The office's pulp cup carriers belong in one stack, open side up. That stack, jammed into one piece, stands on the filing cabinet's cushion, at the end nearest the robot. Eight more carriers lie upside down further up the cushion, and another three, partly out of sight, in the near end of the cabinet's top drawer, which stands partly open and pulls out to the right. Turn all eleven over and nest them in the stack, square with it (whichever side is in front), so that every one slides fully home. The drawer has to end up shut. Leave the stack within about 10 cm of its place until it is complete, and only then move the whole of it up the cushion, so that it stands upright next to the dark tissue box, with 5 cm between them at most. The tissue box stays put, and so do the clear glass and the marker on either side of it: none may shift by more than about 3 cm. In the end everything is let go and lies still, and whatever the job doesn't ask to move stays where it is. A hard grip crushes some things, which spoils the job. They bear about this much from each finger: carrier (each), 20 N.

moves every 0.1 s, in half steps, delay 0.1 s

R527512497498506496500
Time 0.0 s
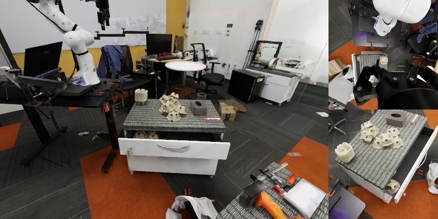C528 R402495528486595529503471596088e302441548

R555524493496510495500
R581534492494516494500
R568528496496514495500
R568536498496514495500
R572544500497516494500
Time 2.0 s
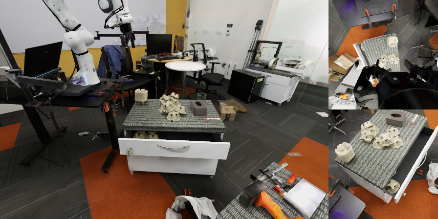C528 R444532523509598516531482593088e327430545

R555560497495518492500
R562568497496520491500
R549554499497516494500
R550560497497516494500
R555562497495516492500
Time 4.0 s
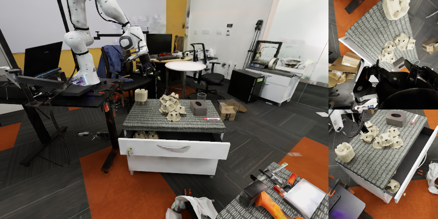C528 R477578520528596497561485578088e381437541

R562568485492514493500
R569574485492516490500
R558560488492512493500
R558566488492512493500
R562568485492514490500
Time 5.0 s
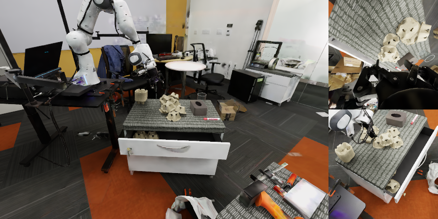C528 R492601518534593485571485568088e406456547

R539536488494510494500
R534528490496508495500
R531522490496508495500
R528516491497508494500
R526514492497506494500
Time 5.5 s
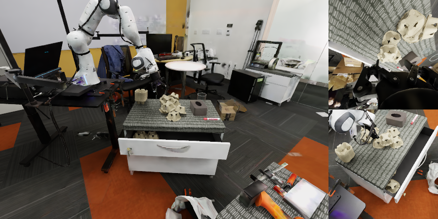C528 R496607517534592482574485566088e411463550

R525514494496506495500
R523516493496506495500
R522510494498506496500
R518506497498504496500
R515502495
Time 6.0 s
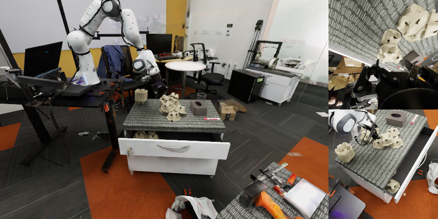C528 R498610516535592481575485564088e413466551

R512498495
R512496495
R511496497
R508498498
R505500499
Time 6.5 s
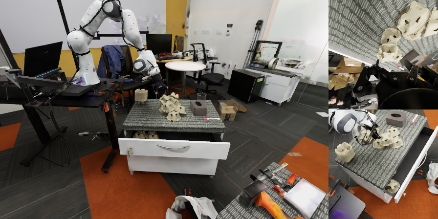C528 R499610516536591480575485564088e414467552

hold
hold
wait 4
R504522498
R510544494501502498500
R517566491
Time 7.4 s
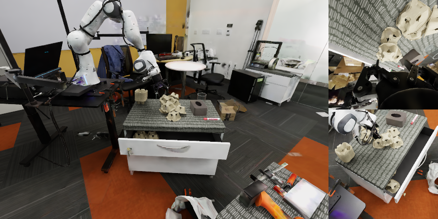C528 R500611515536591479576485564088e415469552

R522578490503502495500
R520562493
R521558492
R524550491
R526544495
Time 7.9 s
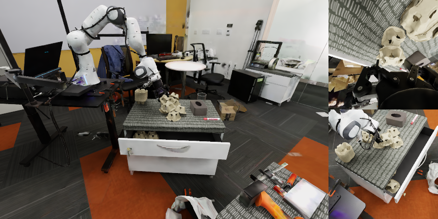C528 R502623514537591479576484563088e420478550

R523532497
R520530498503500495500
R517526498
R514526499
R512522500
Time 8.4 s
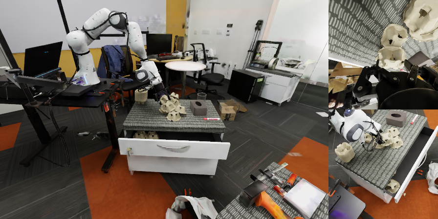C528 R504628513538590478576483563088e422484549

R513520498
R513518498
R512516500
R512514500
R509514501504502498500
